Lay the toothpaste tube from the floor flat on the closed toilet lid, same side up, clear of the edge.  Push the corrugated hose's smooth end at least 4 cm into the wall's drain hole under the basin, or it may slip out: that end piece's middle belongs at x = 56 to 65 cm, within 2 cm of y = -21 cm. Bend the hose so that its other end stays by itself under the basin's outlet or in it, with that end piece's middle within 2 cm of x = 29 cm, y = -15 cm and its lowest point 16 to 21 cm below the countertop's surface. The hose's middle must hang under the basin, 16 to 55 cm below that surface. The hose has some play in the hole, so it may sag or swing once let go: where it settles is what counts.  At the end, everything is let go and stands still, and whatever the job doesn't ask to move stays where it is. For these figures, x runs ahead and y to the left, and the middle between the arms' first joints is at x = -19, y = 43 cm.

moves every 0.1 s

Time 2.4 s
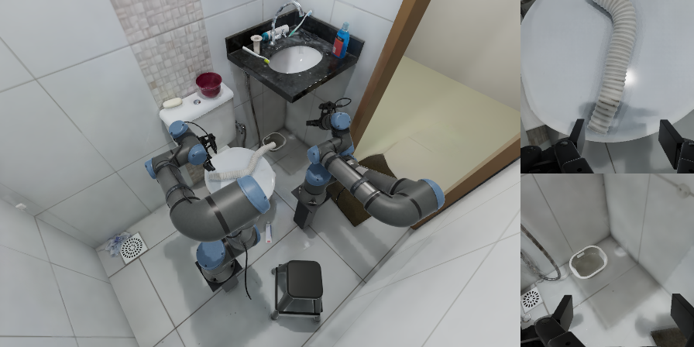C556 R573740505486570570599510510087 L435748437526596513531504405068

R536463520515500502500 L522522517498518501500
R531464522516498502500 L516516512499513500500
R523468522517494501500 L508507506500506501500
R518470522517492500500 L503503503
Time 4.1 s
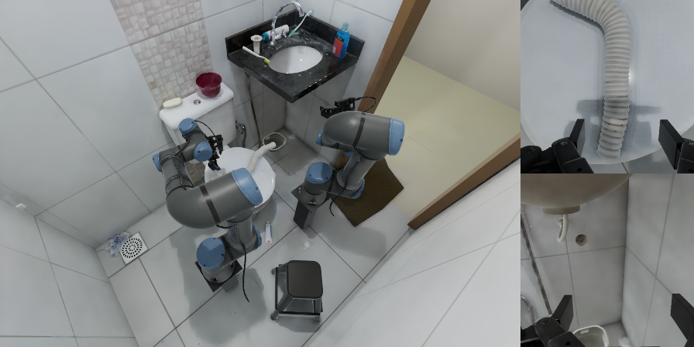C556 R584720518461529588591500541087 L440754442527596508517503401068

L512535503499501499500
L515547504
L518555504
L517553504
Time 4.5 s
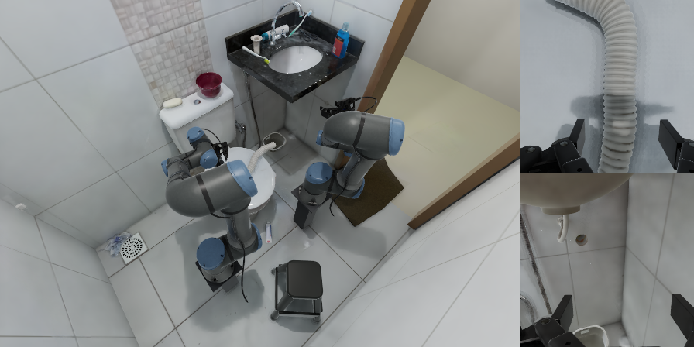C556 R584720518461529587591500541087 L445770443527596507516503401068

L514543502
L511535502
L507525501
L507523501
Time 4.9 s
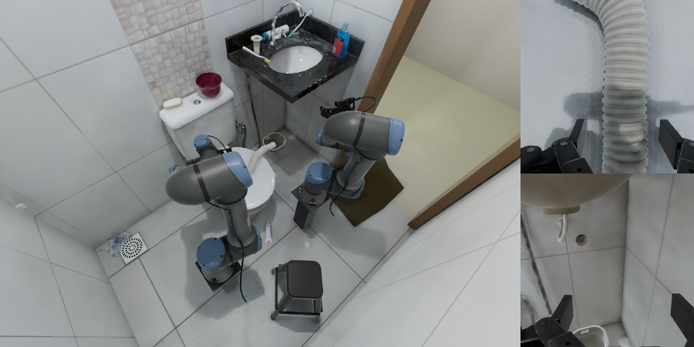C556 R584720518461529588591500541087 L449782444528596507516502401068

L504513499
L503506499
hold
hold
hold
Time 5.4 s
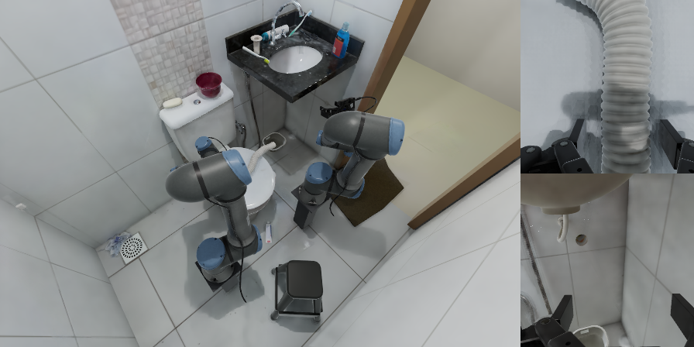C556 R584720518461529588591500541087 L450785444528596507516502401068

L500500499500501500460
L500500499500501500460
L500500499500501500460
L500500500500500500460
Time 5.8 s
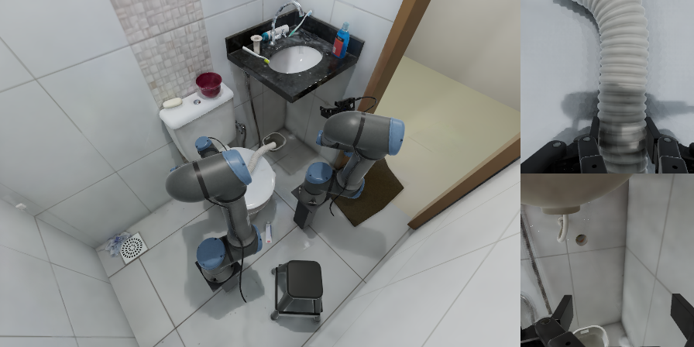C556 R584720518461529588591500541087 L450785444528596506515502401040

L500500500500500500460
L500500500500500500460
L500500500500500500460
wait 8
L500492500
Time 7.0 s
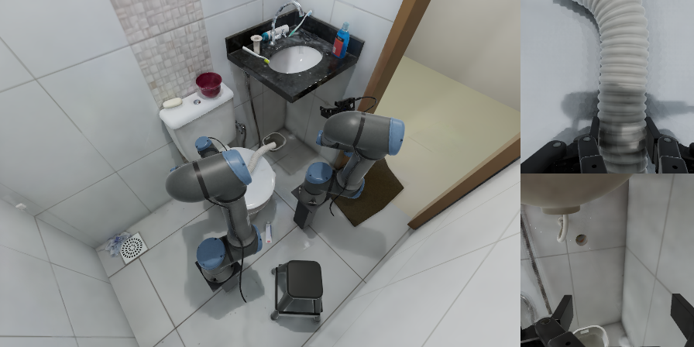C556 R584720518461529588591500541087 L450785444528596506515502401041

L500484500
L503470502500499501490
L506463505499498501490
L521462512499493500490
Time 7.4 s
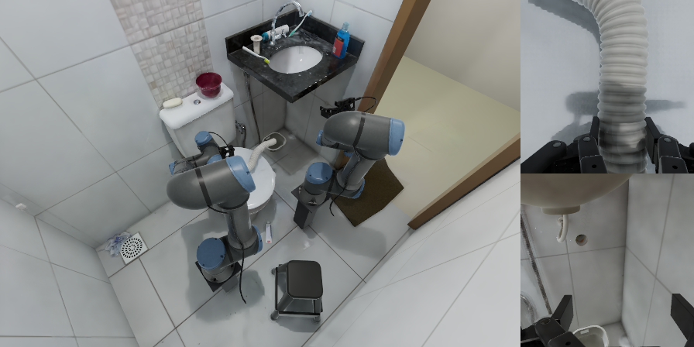C556 R584720518461529588591500541087 L451775445527596506517501401041

L532468518498490498490
L549477528499485495490
L556482535499482493490
L561489541500480490490
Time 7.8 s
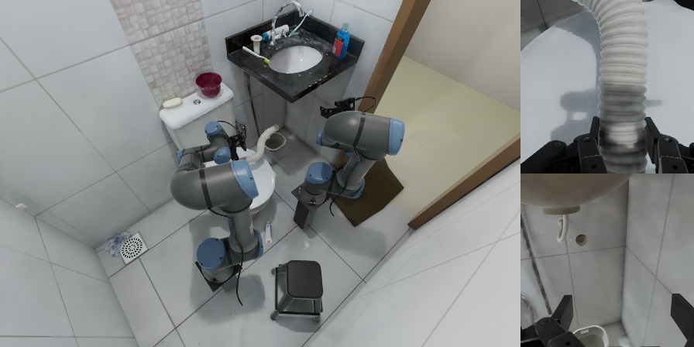C556 R584720518461529588591500541087 L468766455531594510535498406041

L560490543501481488490
L559492545501482486490
L560492546501482484490
L560493546500482483490
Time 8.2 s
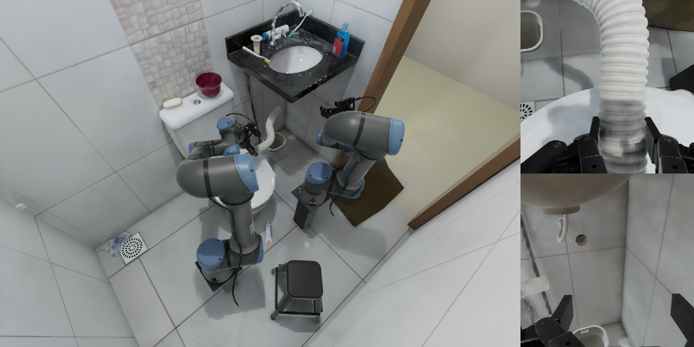C556 R584720518461529588591500541087 L490763471544587520555491417041

L559493545499483483490
L559493545498485482490
L559494546498485482490
L560496545498486482490
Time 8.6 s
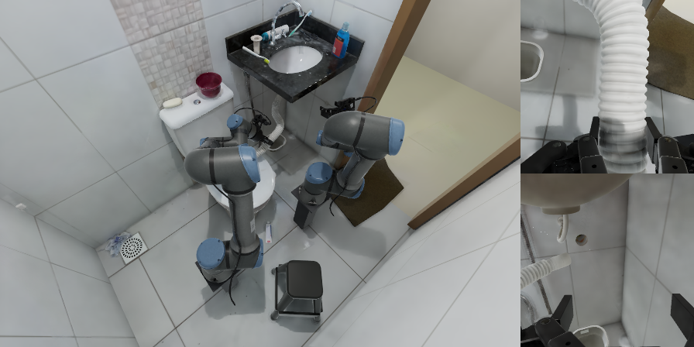C556 R584720518461529588591500541087 L511761488558576529567476430041

L560497545497486482490
L560499544496488483490
L560501544496488483490
L561506543496488485490
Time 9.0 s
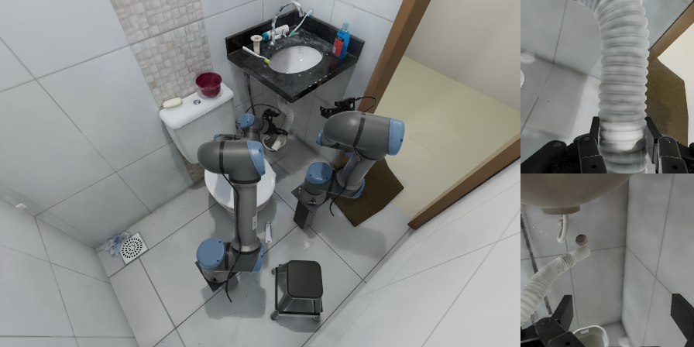C556 R584720518461529588591500541087 L529760502566566535570461441041

L560509543496487486490
L559512543497486489490
L558514543497485490490
L558514544499483491490
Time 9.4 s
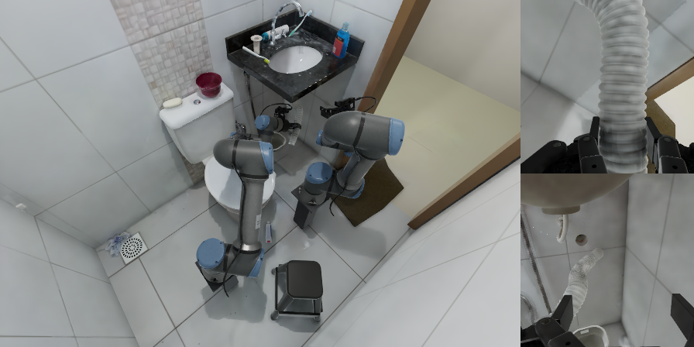C556 R584720518461529588591500541087 L553764519569556546573447457041

L558513544500482492490
L557509545502478493490
L556506546503476493490
L548497543505473492490
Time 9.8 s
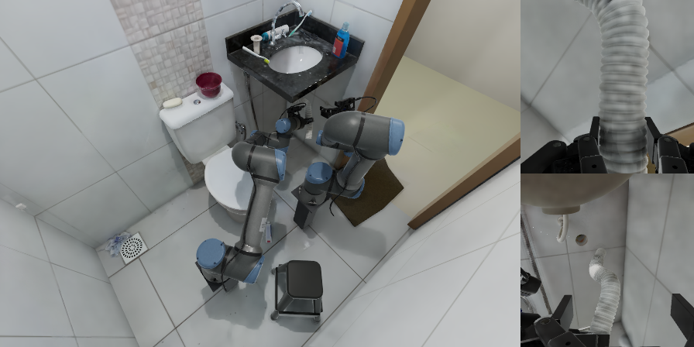C556 R584720518461529588591500541087 L573766536558548566577440476041

L541491539507473493490
L526486531507475494490
L516485527507478495490
L502489521504485497490
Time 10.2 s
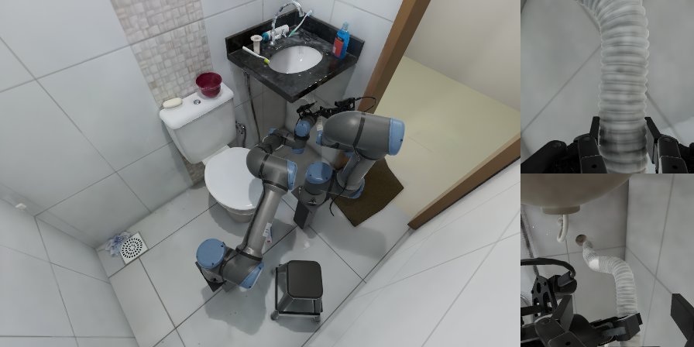C556 R584720518461529588591500541087 L582761548539538584577436494041

L495493518503491498490
L494499510500497499490
L496501505
L499501501
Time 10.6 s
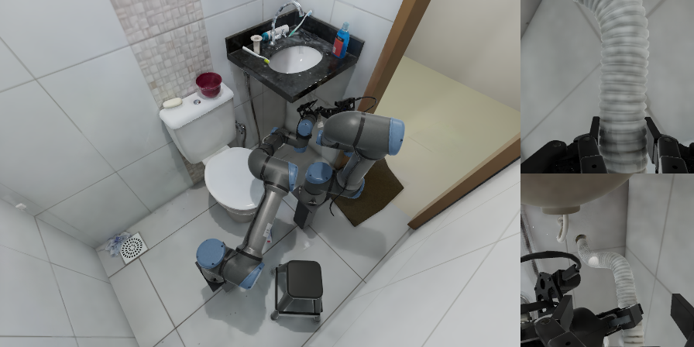C556 R584720518461529588591500541087 L581760551535537586576435497041

hold
hold
L496500507
L493501513501499500490
L489502518
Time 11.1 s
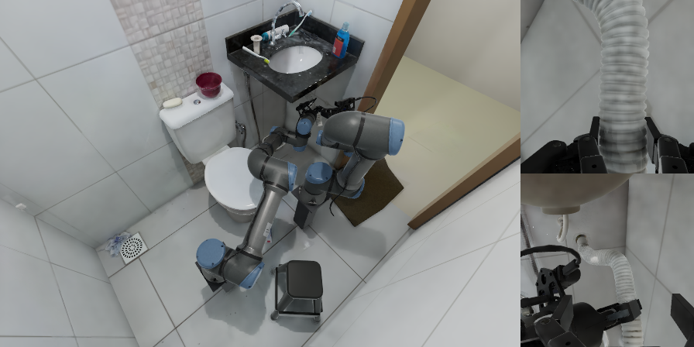C556 R584720518461529588591500541087 L579759554534536587576435497041

L488504518
L486503519
L486502519
L486501519
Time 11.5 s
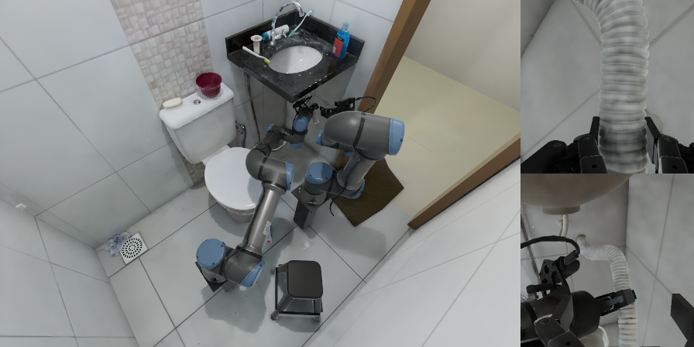C556 R584720518461529588591500541087 L574759560534536587576435497041

L486500520
L486500519
L487500519
L488501516
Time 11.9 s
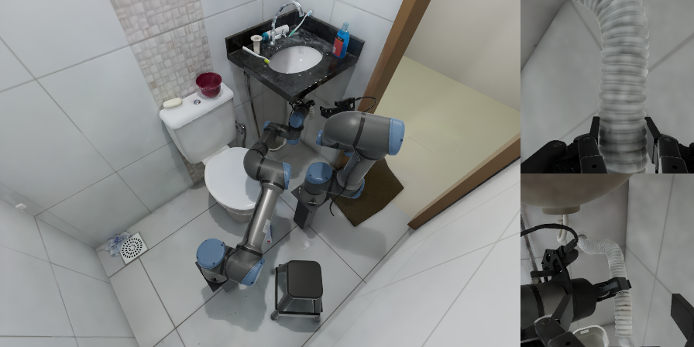C556 R584720518461529588591500541087 L570758567534536587576435497041

L489502515
L490502512
L491502511
L492502508
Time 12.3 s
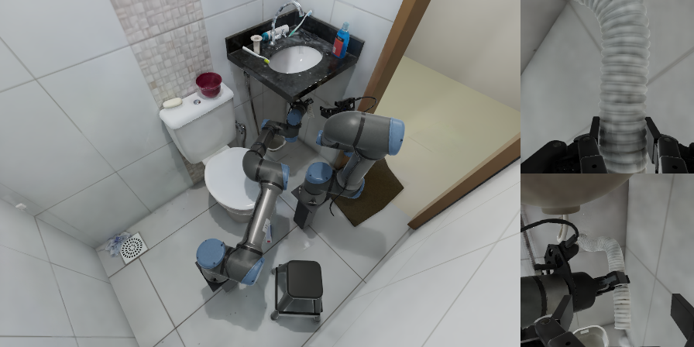C556 R584720518461529588591500541087 L568758571535536587576435496040

L492503505
L494503503
L494503503
L498500501
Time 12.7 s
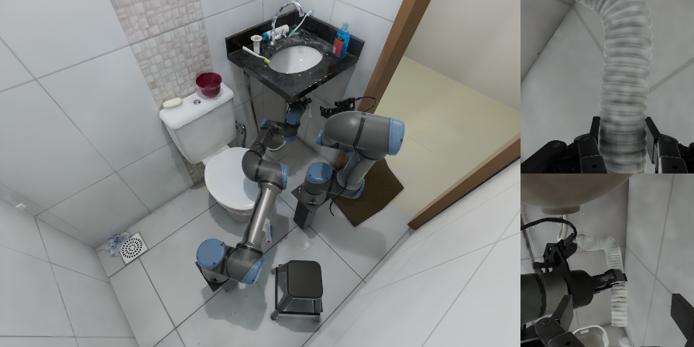C556 R584720518461529588591500541087 L566759572534536587576435497040

hold
hold
L501498500
L500498500
